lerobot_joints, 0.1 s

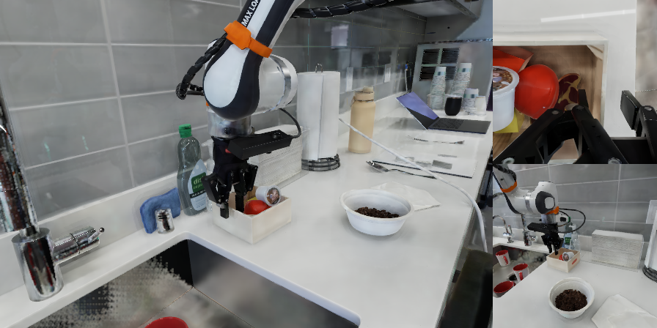R joints -5 19 8 -130 -3 149 8, 538 38 62, -1 2 -100, 6 100 2, 37. Camera 100 453 370, 65 -69 -32, -74 -68 -4
{"j1.pos": -5.1, "j2.pos": 19.4, "j3.pos": 8.3, "j4.pos": -129.7, "j5.pos": -2.8, "j6.pos": 149.0, "j7.pos": 8.2, "grip.pos": 42}

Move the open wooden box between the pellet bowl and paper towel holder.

{"j1.pos": -3.6, "j2.pos": 23.9, "j3.pos": 6.7, "j4.pos": -127.9, "j5.pos": -5.3, "j6.pos": 151.5, "j7.pos": 9.9, "grip.pos": 43}
